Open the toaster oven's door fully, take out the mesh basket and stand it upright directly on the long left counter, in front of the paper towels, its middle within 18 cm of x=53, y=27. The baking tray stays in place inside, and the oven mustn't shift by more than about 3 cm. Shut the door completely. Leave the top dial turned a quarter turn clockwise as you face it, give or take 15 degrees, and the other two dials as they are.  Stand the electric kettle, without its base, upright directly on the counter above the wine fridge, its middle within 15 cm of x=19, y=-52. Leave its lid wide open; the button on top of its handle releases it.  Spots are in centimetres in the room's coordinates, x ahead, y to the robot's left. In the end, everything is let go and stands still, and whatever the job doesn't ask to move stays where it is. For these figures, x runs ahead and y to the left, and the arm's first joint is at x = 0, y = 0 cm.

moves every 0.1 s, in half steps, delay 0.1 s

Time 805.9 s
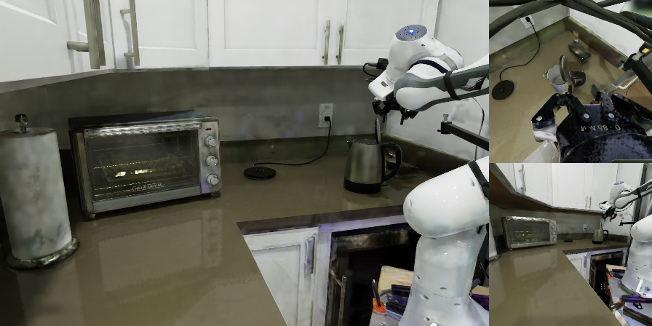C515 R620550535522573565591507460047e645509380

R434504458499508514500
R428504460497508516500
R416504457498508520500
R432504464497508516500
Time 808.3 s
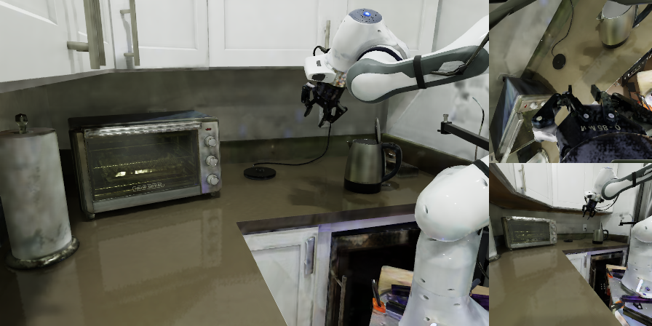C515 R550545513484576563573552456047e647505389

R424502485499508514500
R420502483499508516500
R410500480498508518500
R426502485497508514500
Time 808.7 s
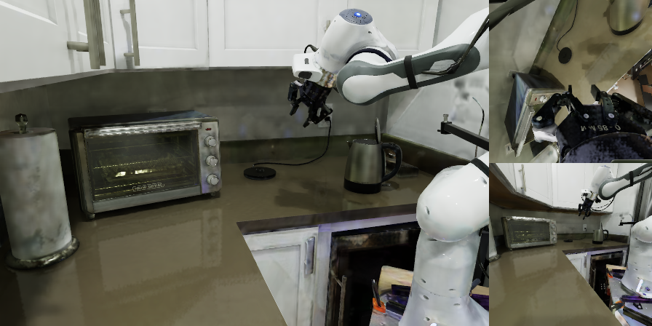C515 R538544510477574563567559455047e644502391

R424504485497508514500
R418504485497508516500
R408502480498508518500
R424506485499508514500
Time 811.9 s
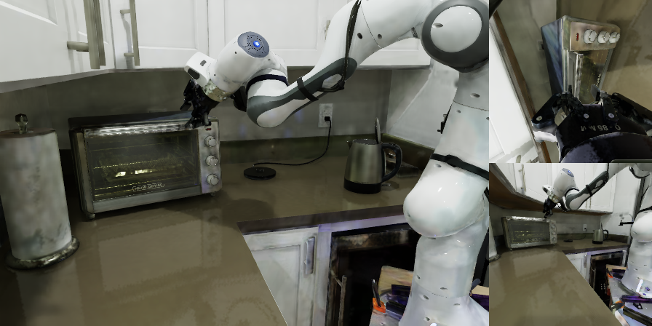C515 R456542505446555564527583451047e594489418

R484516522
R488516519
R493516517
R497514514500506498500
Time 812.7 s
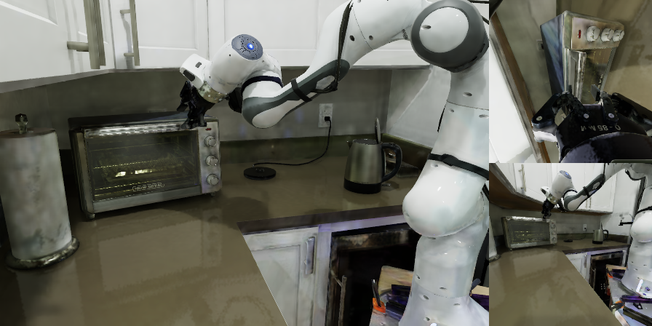C515 R453543507447555564527583451047e592490421

R500504504
hold
hold
hold
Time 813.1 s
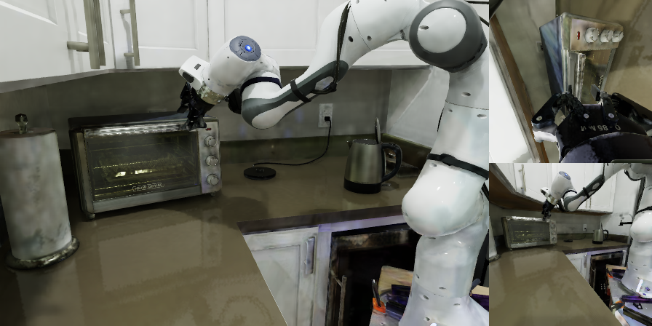C515 R453544508448556564526583450047e591490422

hold
R495508507502502498500
R487516517502506496500
R480524524502508496500
R472528529502508496500
R467532533
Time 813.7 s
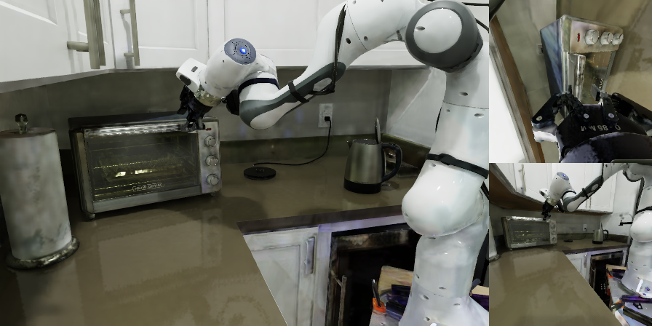C515 R453546510451556567526583451047e589490424

R465534537
R467530535
R471526531
R478518522
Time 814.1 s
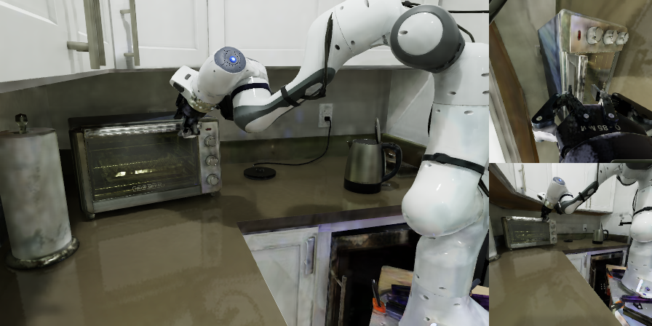C515 R449550515453556568526583450047e585492429

R483512514
R491506507
R494502503
R498502498500498500460
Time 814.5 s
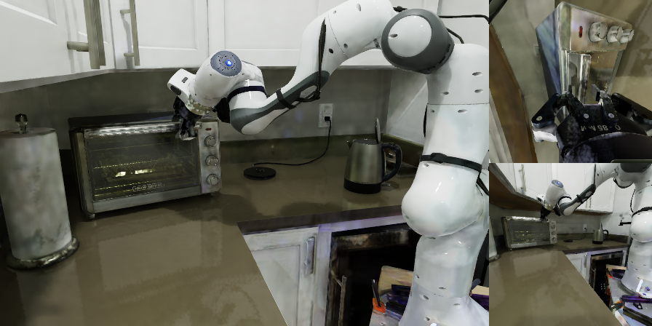C515 R447552518453556568526583450047e583493433

R500500496500498498460
R507504485500498498460
R512506475500498498465
R522510456500498498472
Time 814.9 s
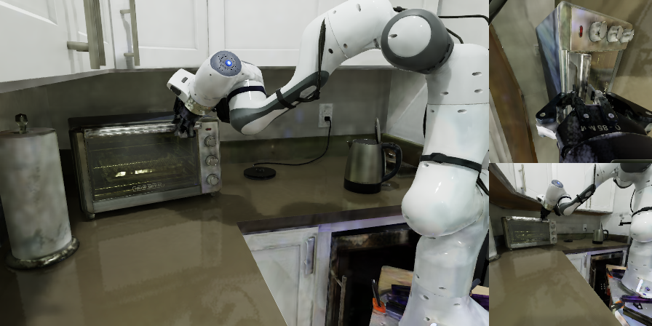C515 R447552518453556568526583450028e583493433

R530516437500498498472
R544526414500498498472
R555534393
R563548378
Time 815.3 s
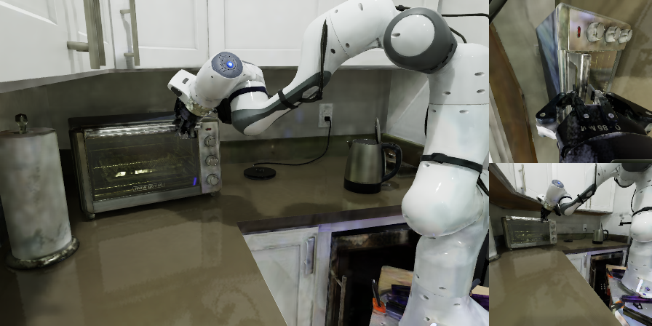C515 R448552515453555569526583451028e584492431

R567558371
R560558384
R558568388
R556578390
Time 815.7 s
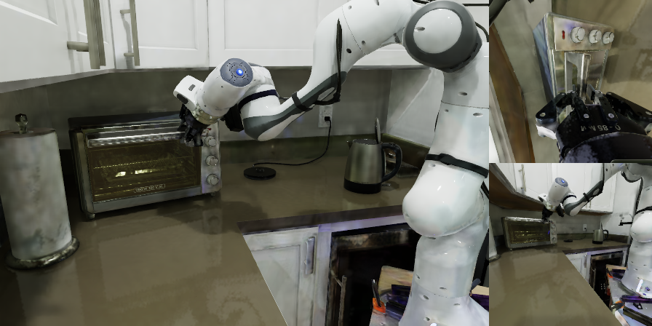C515 R454555504453554570525584452028e589490422

R551576403494498499490
R551586403494498499490
R551596403494498497490
R546592413494496497490
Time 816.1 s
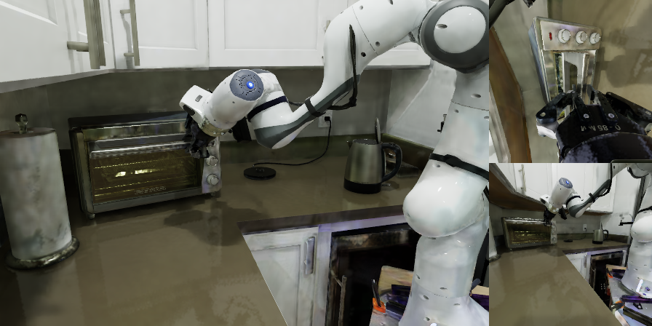C515 R459561494452553570524585453027e593489416

R545602416493498495514
R545610420491498495507
R540604432491498495508
R539604440494498497500
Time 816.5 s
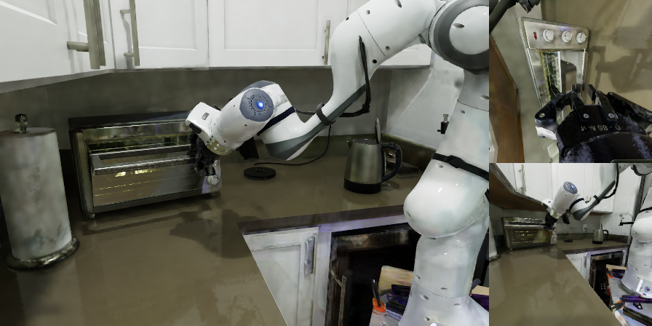C515 R463571484452553570525584453033e595489412

R538598448
R532580457
R530584459
R529588461
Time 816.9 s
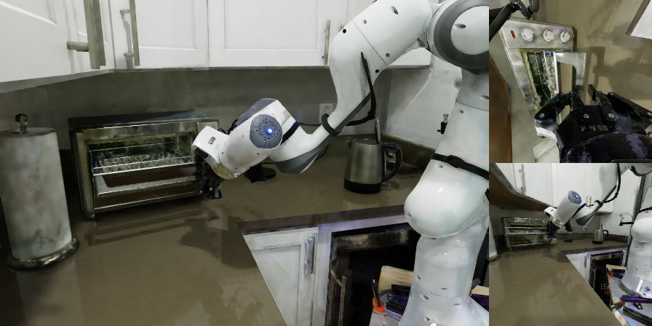C515 R467583478451554568526584452033e594489413

R523572468
R523578470
R522578472
R520582474
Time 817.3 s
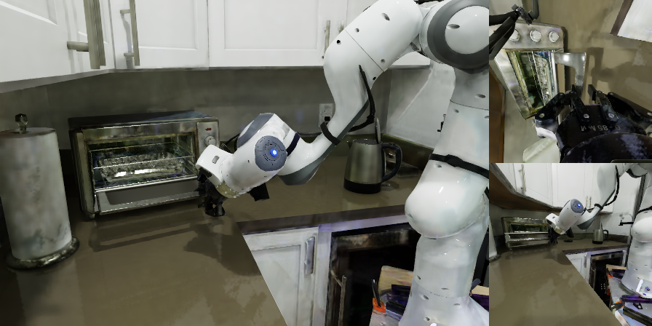C515 R469593474451554568526584452033e591490415

R520584476
R516572480
R515558485
R525524470
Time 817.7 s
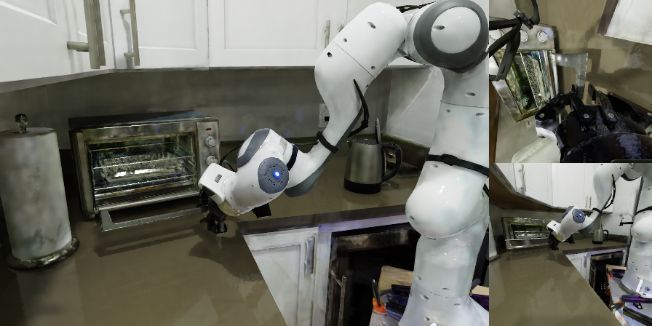C515 R470603472452555568525584451033e587490419

R536496453
R545468442
R552448435
R547418446
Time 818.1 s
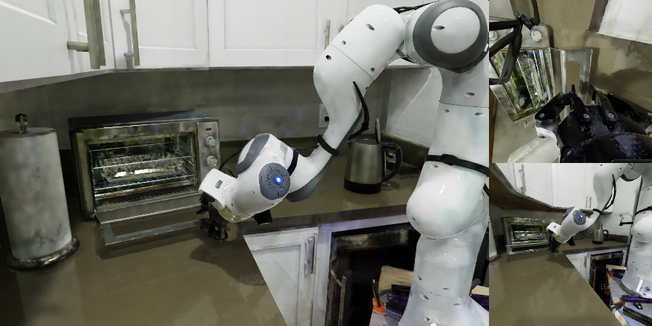C515 R471605467452556568525583450033e587490418

R538394456
R524382472
R513380483
R495404509500498496500
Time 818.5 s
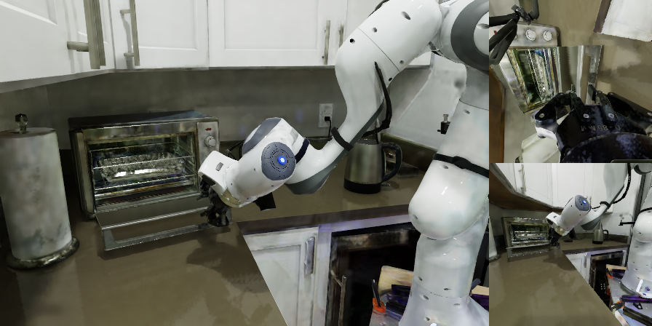C515 R471591462452555569525583450033e596489408

R476426528495496494500
R471454533493496495500
R458472544489496493500
R448486549487496491500
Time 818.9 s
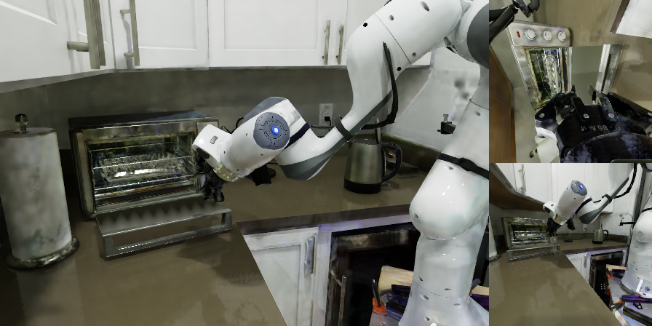C515 R469578466453554570524584451033e600489405

R439492554485496491500
R431492560483494491500
R426494565483494491500
R425492563485494491500
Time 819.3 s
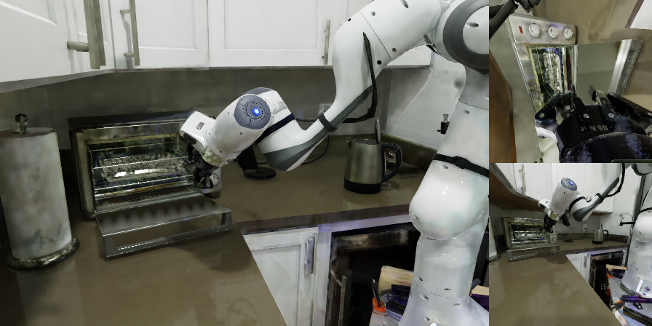C515 R461574475455558568526582448033e595489412

R423492563485494491500
R421490563485494493500
R423490563485494493500
R424488565487494493500
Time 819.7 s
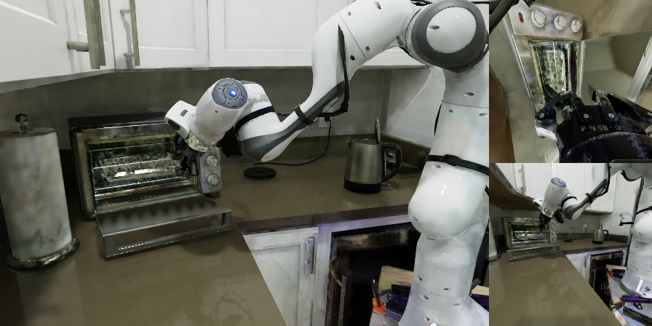C515 R452571485456562565528578444033e587491421

R424490565487494493500
R429490561489496493500
R444496545491496493500
R451498537491496493500
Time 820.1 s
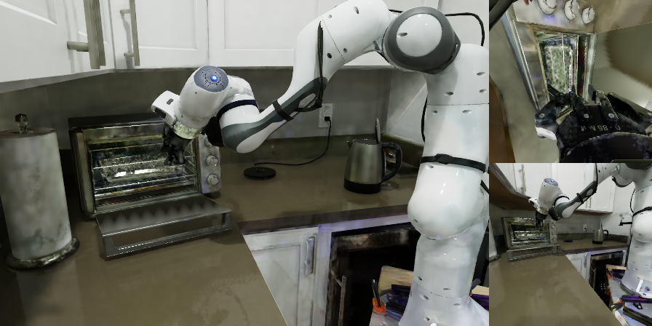C515 R442568494456566561529575441033e580493430

R459498530493496493500
R462496528493496493500
R466498523493496495500
R472500519493496495500
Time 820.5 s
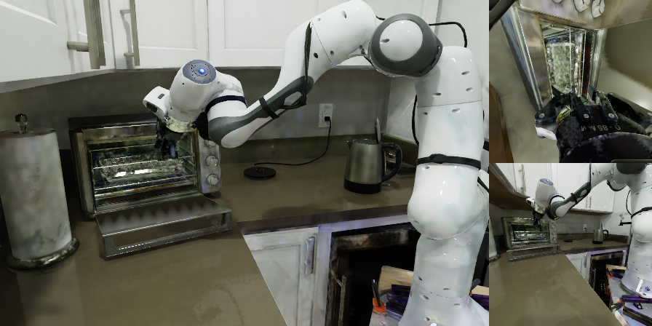C515 R437567500457568560530573439033e576496435

R475502514495496494500
R479504510495496494500
R481502508495496494500
R480502506495496494500
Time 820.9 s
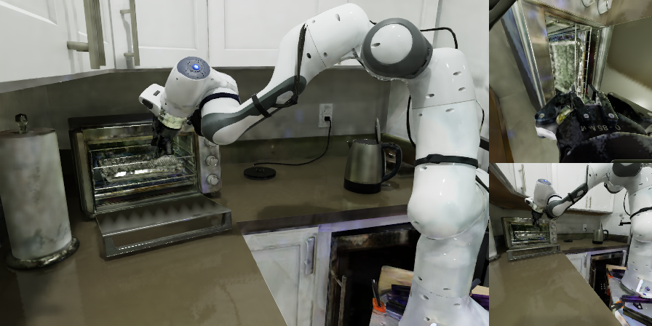C515 R434566503458569559531572438033e573498437

R482502504495496494500
R486504499495496494500
R490508495496496496500
R493508491498496496500
